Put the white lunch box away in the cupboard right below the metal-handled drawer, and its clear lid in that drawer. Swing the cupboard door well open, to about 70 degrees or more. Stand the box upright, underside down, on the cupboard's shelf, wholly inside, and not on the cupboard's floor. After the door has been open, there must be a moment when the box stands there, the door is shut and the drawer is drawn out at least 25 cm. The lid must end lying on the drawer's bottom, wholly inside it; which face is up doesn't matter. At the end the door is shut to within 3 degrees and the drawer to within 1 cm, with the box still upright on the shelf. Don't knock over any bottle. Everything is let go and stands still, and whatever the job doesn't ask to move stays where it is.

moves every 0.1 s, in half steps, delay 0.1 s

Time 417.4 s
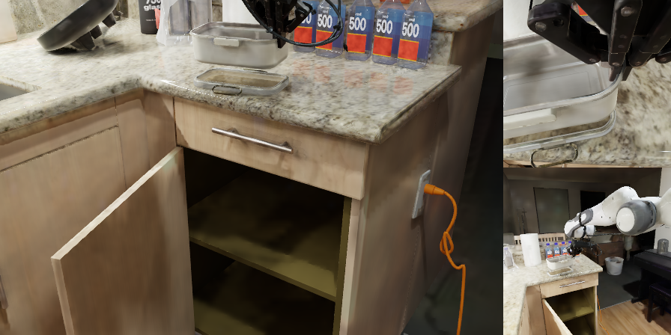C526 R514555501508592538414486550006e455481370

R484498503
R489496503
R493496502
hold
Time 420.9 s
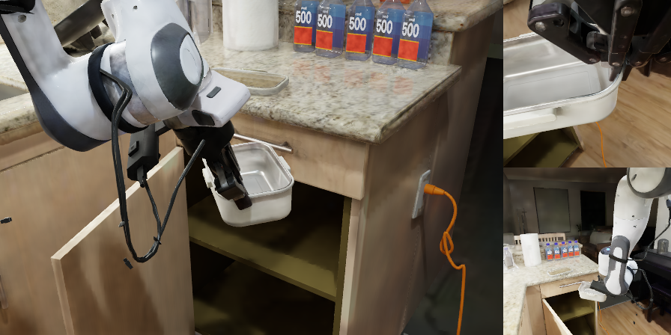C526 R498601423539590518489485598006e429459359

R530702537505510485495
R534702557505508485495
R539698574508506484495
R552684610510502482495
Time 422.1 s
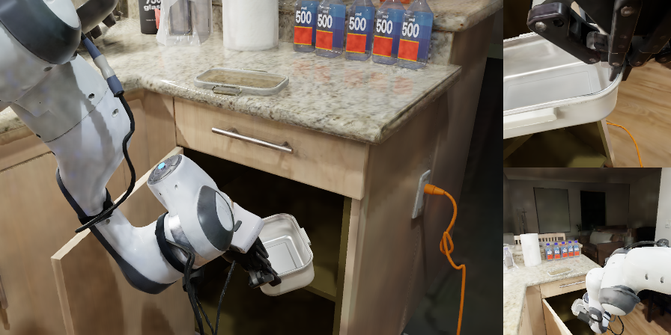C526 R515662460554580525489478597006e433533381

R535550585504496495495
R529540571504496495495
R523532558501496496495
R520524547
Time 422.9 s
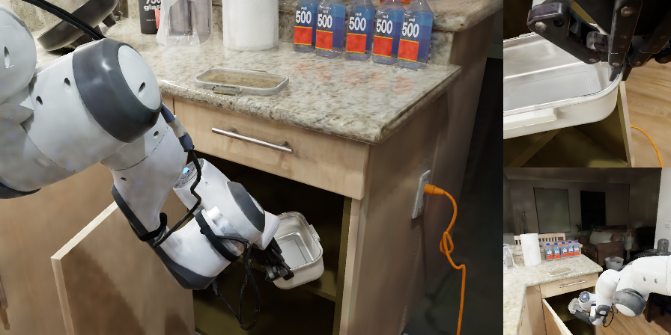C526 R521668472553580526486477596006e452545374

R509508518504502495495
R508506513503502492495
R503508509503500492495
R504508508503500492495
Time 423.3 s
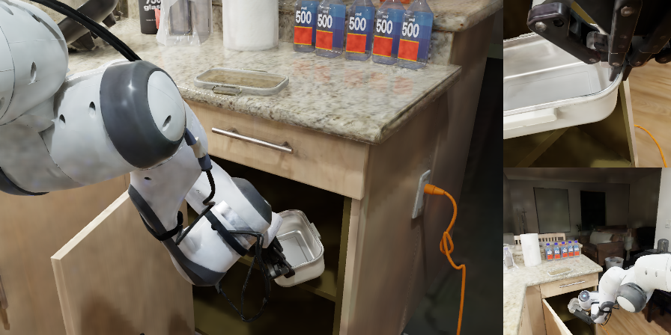C526 R522668474553581527487476596006e457547372

R503510505501500492495
R501508509502500494495
R499498515
R501494515
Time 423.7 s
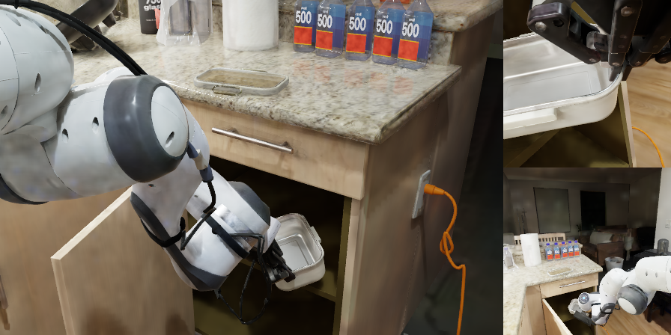C526 R522669474555579527487476596006e457549370

R501500504
R496512494
R490524484
R488528479
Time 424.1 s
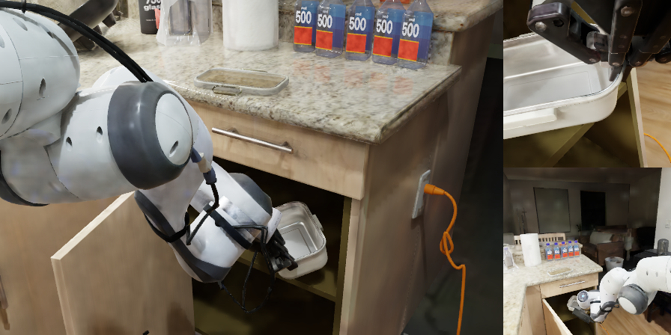C526 R523666477556578529486474596006e458550370

R490526480e491504503
R493522483
R496514488
R494508494
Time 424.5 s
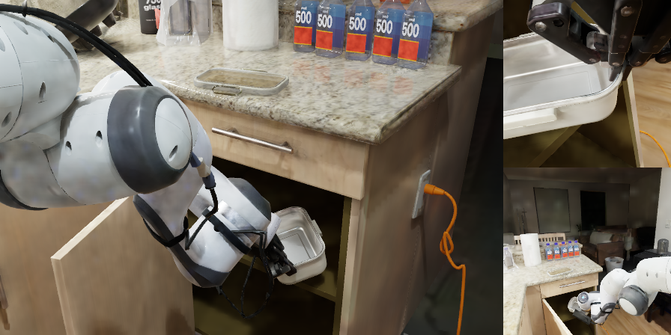C526 R523669475556578528487475596006e458551369

R495506496
R494502498
hold
R499494504
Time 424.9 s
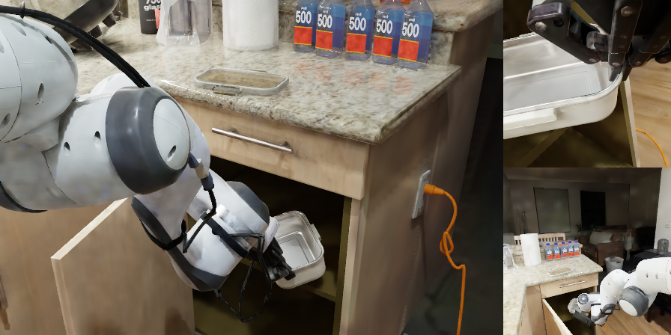C526 R522671473556579527487477596006e458551370

R502490507
R504486512
R506484515
R506482515
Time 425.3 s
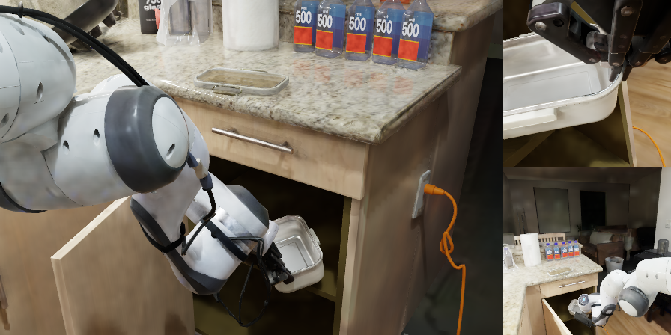C526 R521672473555579527487477596006e457551370

R506482515
R506482515
R506482515
R506482515
R508482513
R508484509
R504488506
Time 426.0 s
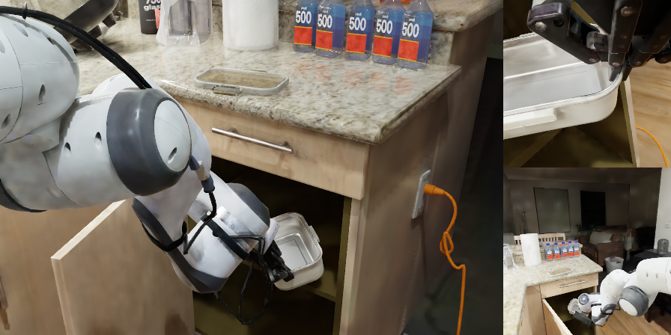C526 R522670474555579528486476596006e458551369

R501494503
hold
hold
hold
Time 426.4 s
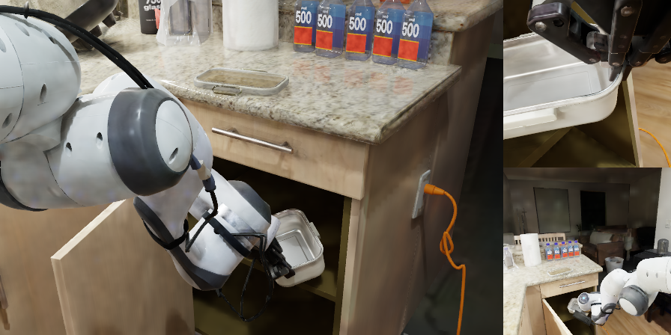C526 R522669475555579528486475596006e458551369

hold
hold
hold
hold
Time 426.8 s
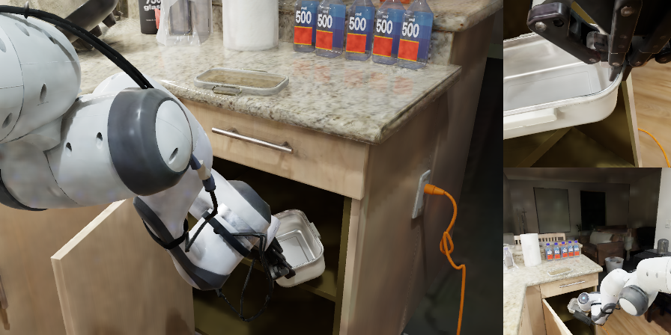C526 R522669474555579528486476596006e458551369

hold
hold
R498500499500500500521
R498500499500500500521
R498500499500500500520
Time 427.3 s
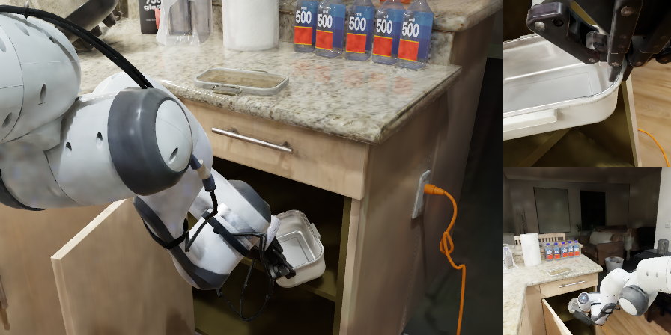C526 R522669475555579528486476596016e458551369

R497502497500500500511
R497506495
R498508493
R500506494
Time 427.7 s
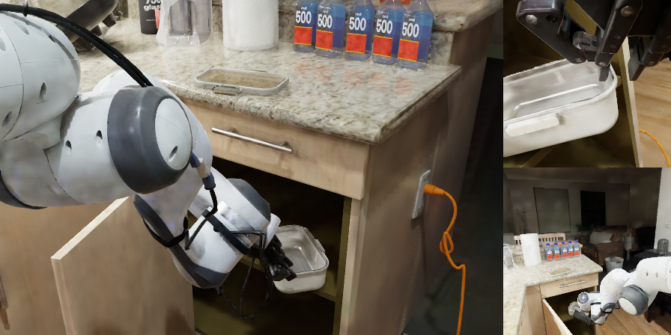C526 R522669475555579528486476596027e458550370

R499502496
hold
hold
R501498503
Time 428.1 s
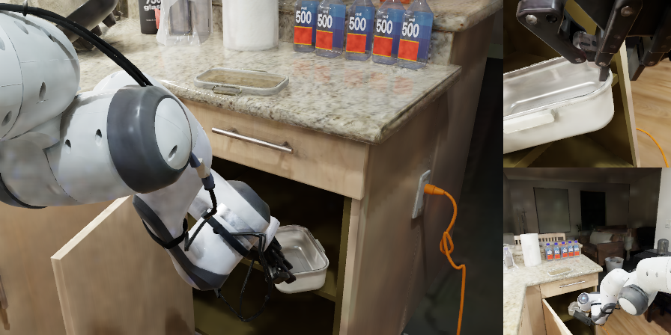C526 R522670474555579527487476596027e458550370

R501498503
R501490503
R499482502
R497462497497494501500
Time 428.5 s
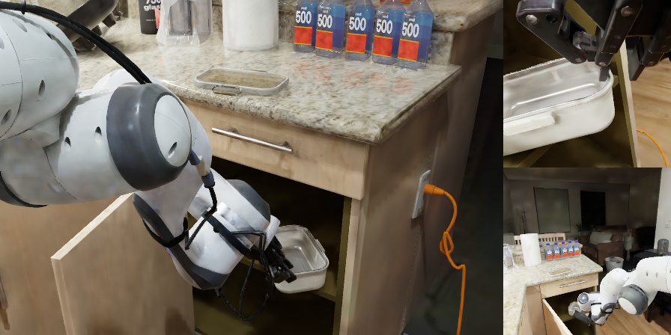C526 R522669474556578527486476596027e458548371

R495446490496490501500
R487426468486474504500
R482410446479462506500
R473396424470448507500
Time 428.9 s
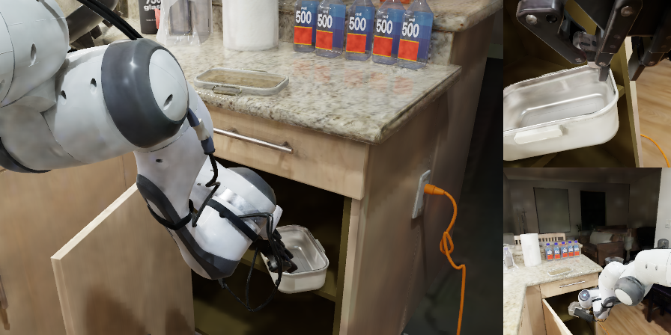C526 R522660474553579531476479595027e458535375

R466384406466440508500
R457368401463436509500
R447358405463434509500
R442342422468438508500
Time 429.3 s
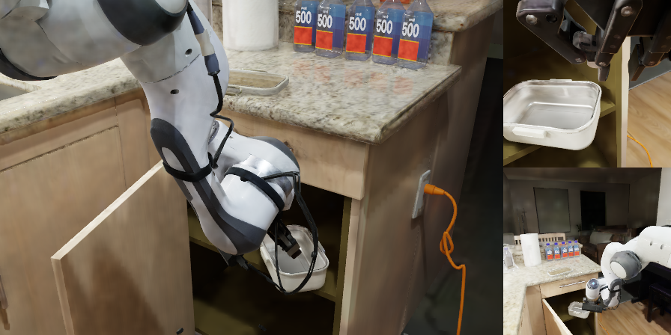C526 R521644463543584532449493586027e460511375

R438330439474440508500
R437314467481450506500
R444304484487458502500
R450300498492466499500
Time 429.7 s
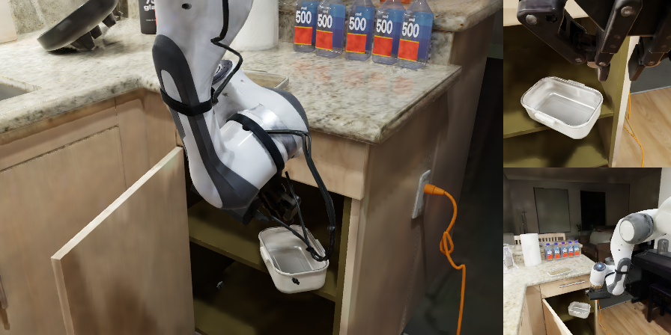C526 R514619458532588535430497571027e466485366

R456300505494472498500
R461304510495476496500
R467306512495476496500
R476314534497476495500
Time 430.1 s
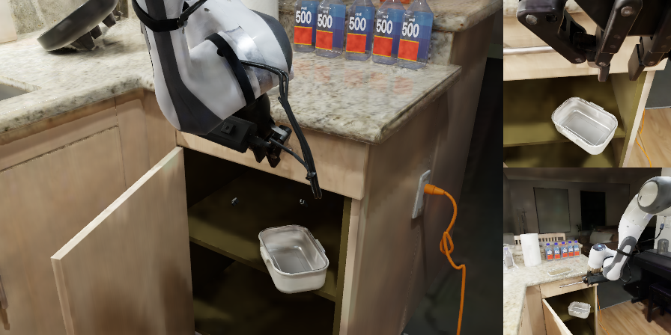C526 R507590462528588539421498562027e467466353

R486320554500476494500
R505346592507476492500
R517370626511474491500
R535406649513476492500
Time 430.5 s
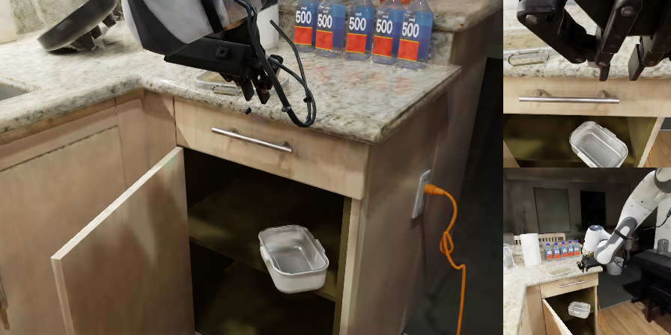C526 R504565471527585544415500552027e465458346

R545436662515480492500e532578563
R550464654514484496500e535590573
R547480644514486496500
R541490617509490497500
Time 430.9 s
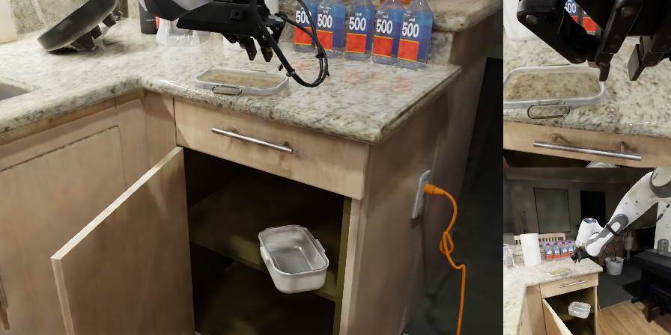C526 R506556489526581553410500544027e467463350

R539492593507492498500
R535492566504496499500
R533490547
R529490535
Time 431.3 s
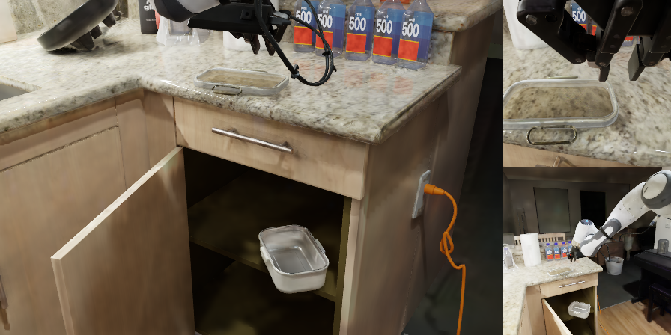C526 R508557497525579556409500541027e469469355

R525490527
R523490527
R522492524
R520490523
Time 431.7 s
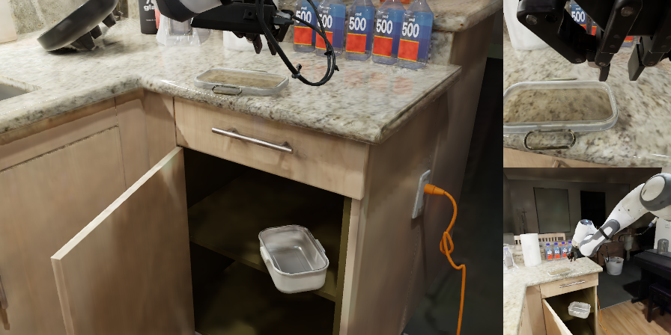C526 R509557498525580555409500542027e469471356

R516486520
R514484515
R508486509
R503490503
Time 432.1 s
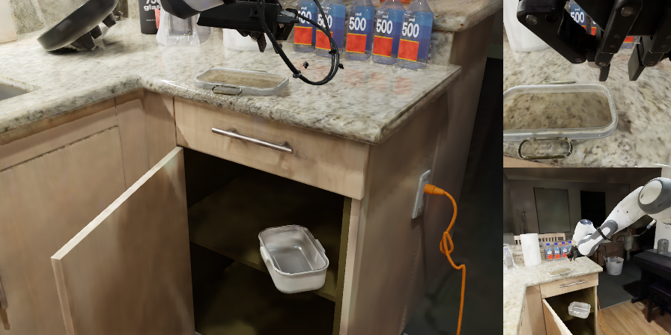C526 R511556501525579556409500541027e470473357

R500496500
hold
R499500496
R499500496
R499502496
R499502496
R499502496
R499500496
R499502496
R499502496
R499500496
hold
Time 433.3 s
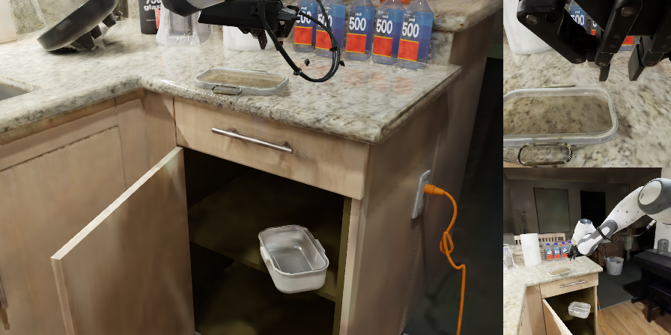C526 R511556501525579556409500541027e470474358

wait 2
R509510511
R519522525501498498500
R532542549501496498500
R548560573
R547568581502496501500
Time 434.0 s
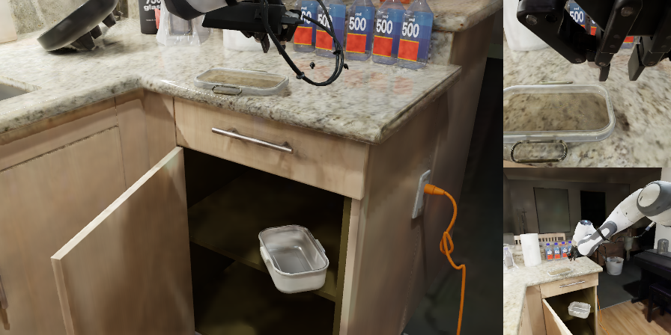C526 R514559503525580555408501540027e471478360

R540568583
R529568566504496501500
R519564551
R511554535
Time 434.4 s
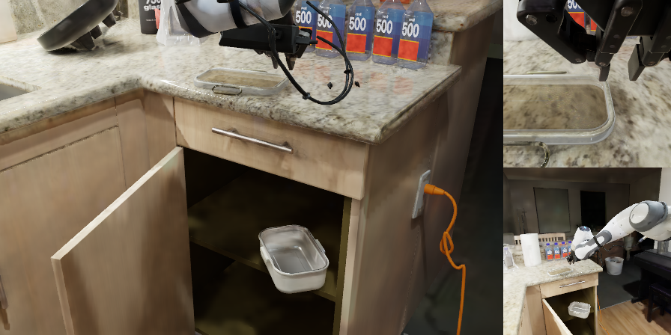C526 R518570509523580556408500538027e474490365

R508542528
R503528524
R501518522
R502514520504500495500
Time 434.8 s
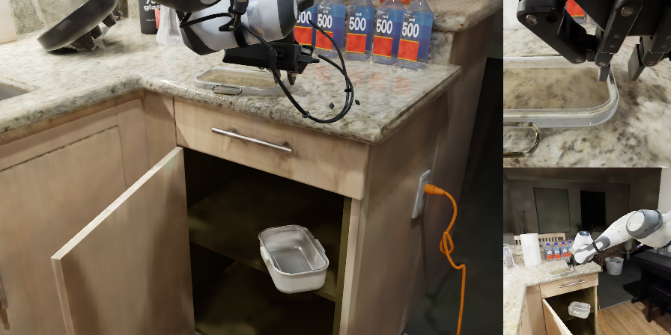C526 R519576510522581555408499538027e474496367

R503514518504500495500
R503512516504500495500
R503512516504500495500
R503512516504500495500
R503512516504500495500
R503512516504500495500
R503512516504500495500
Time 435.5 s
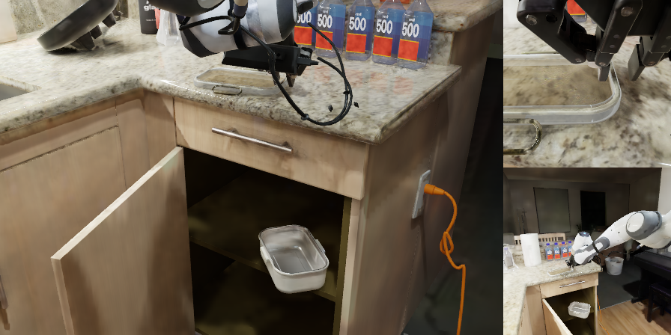C526 R518576511522580555408499538027e474497367

R504512514504500495500
R503512509
R503512503
R503512499
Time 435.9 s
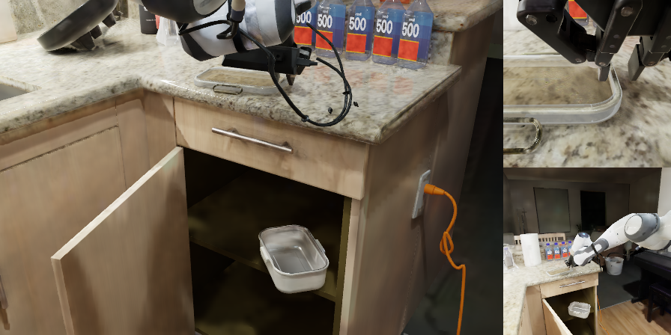C526 R519576513523579557407500538027e473499368

R503512497
R503512497
R504512495
R502512494498502499474
R502512494498502499474
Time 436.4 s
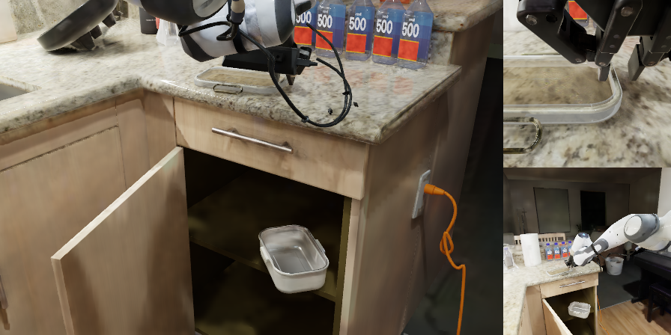C526 R519576513523579557407500538024e473499368

R502512494498502499477
R507512492498502499486
R505512491497502501495
R504512493
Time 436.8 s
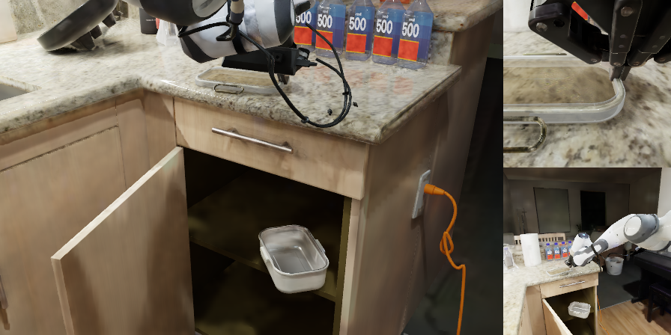C526 R518576513523578558407500538004e473499368

R503512492
R504512493
R504512493
R503512492
R503512492
R503512492
R504496493
R504480493
R501462490
R501442485
R497434482
R492426479
R488434479
R485444480
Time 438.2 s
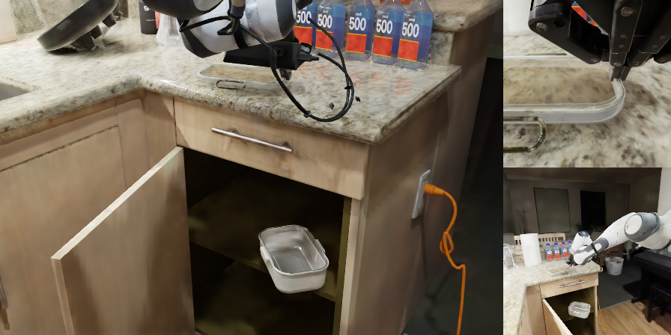C526 R520572513524578558408501538004e473497368

R485454482
R487460483
R488462485
R490460486
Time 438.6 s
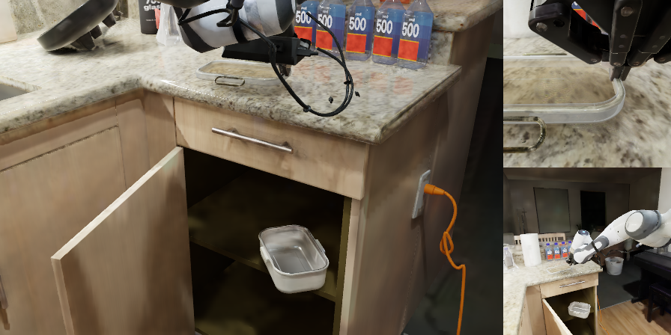C526 R519571512524578557408500538004e473495367

R492462487
R491472489
R492486491
R493498496
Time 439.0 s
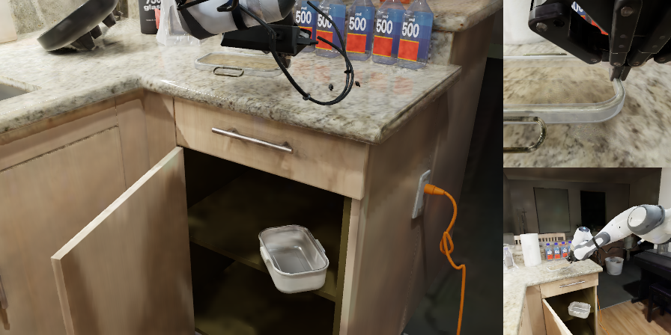C526 R518566511523579557408500538004e473491365

R496506499
R499508502
R503504505
R504500506
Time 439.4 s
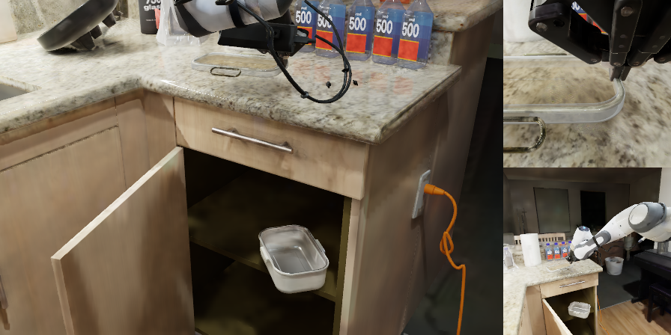C526 R517567510523580556408500538004e473490365

R506498508
R504498508
R504498508
R504498508
R504498508
R502500507
R502502507
R500504506
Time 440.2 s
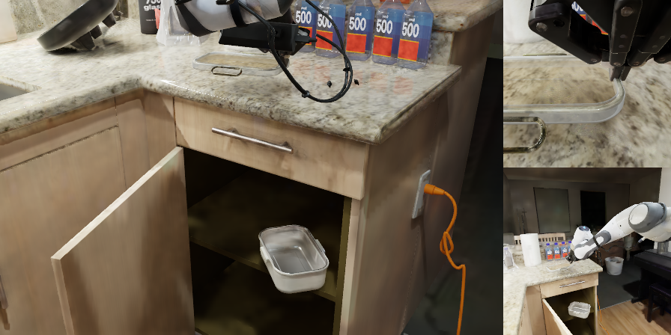C526 R518566510523579556408500538004e473490365

R500504506
R498504506
R498500506
R496500505
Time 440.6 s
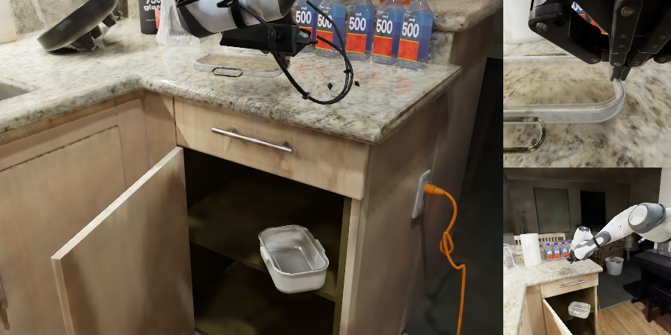C526 R518567510523579556408499539004e473491365

R497498503
hold
hold
hold
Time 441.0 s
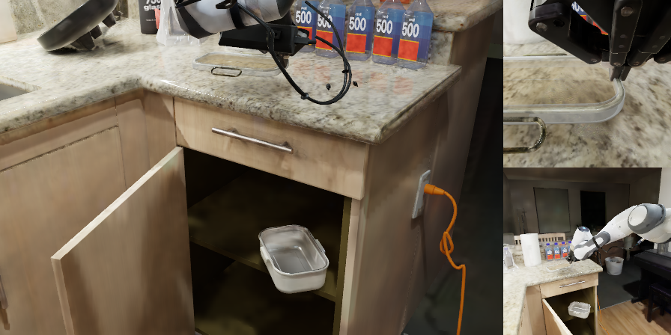C526 R518566511523579557408499538004e473490365

hold
R503500484500502500497
R503498472
R507498433498508499497
R509496396496514499497
R512490342494522500497
R512482299493528502497
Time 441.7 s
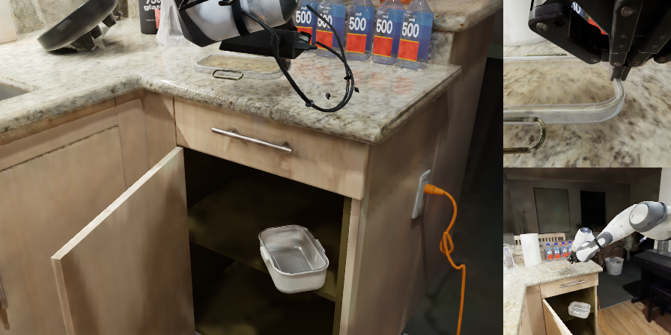C526 R519567506526577558409499541004e473484362

R510478267491530503497
R506478247490532505497
R501478237490534505497
R495480235490534505497
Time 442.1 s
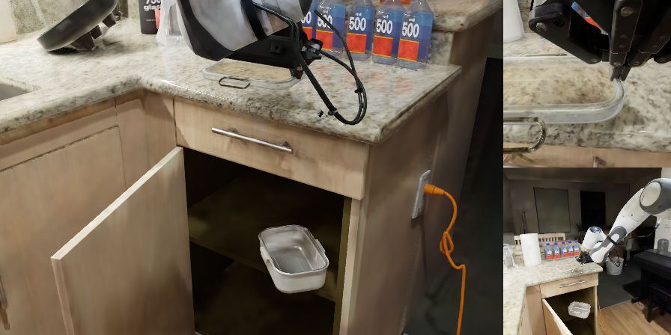C526 R524565480533578554415500553004e469467352

R492498243491538508497
R489514252491540508497
R487548289492538510497
R488574327494536511497
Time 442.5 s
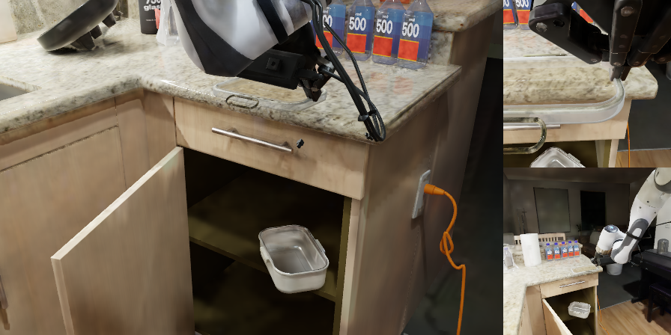C526 R527567449540580544425501566004e461454344

R490604377496534513497e455508542
R497624415496534513497e460542584
R502652442496532513497
R509676459496532513497
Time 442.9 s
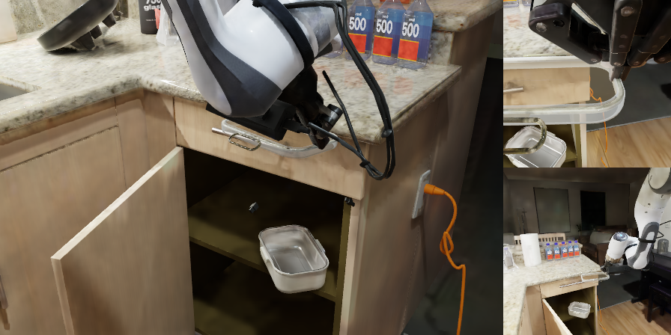C526 R527583433542583536436499577004e455457350

R520694466496532511497
R531702470495534509497e483668633
R539706473497534509497
R539706471497534509497
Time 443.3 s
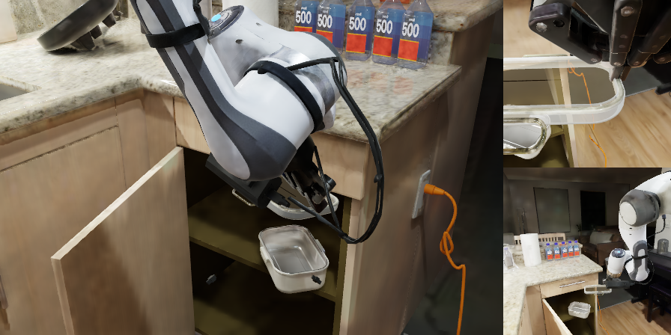C526 R528610428542587527448499585003e451475367

R542702468498536512497
R540702467500536513497
R545698466500538513497
R549694466501540511497
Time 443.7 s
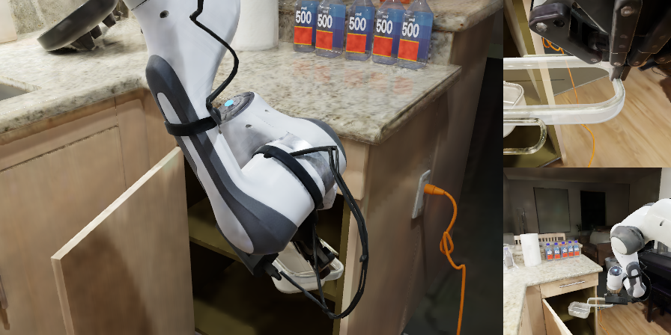C526 R531636425541589519458500591003e456494375

R545678471501538511497
R540662473501536509497
R533630488501530509497e563606470
R529602501500526506497
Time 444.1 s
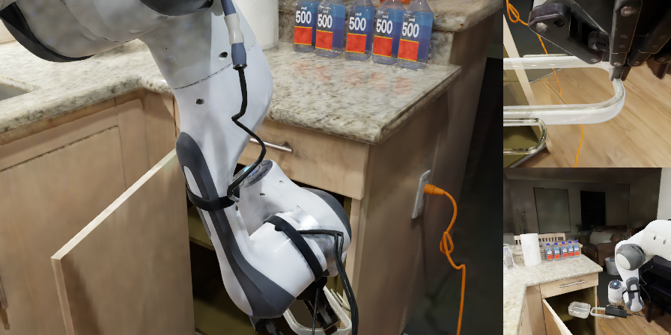C526 R535663421539591512474498596003e468514373

R518566523499518504497
R509538537499514502497
R506518540499510502497
R506508538497510501497
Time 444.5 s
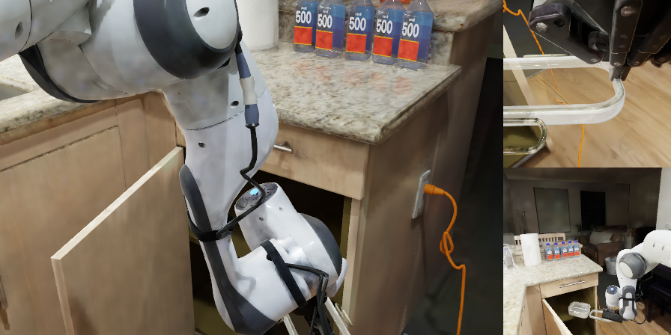C526 R535671427539592511478497597003e471523371

R501508528497512503497
R495508522497514503497
R485510518497516503497
R477512520497518503497
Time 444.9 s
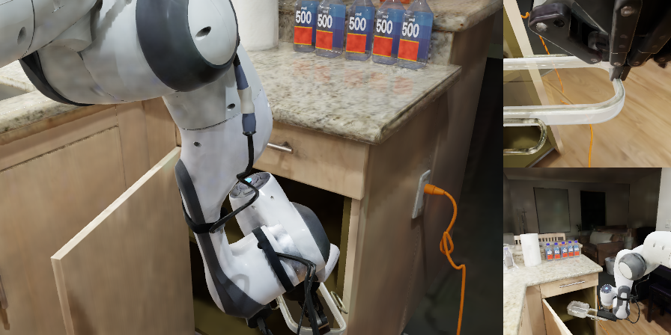C526 R533670435539591511480497598003e470524372

R468512525495522503497
R460512533495526503497
R455510540495528503497
R453510546497530501497
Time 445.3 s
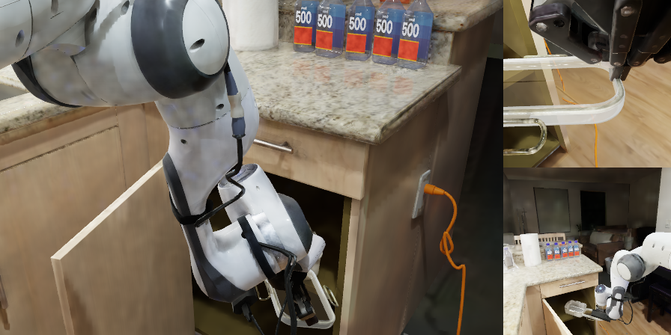C526 R527671442539592508486497599003e467526373

R456510549497530501497
R458510549497530501497
R462512551497530503497
R466512552497532503497
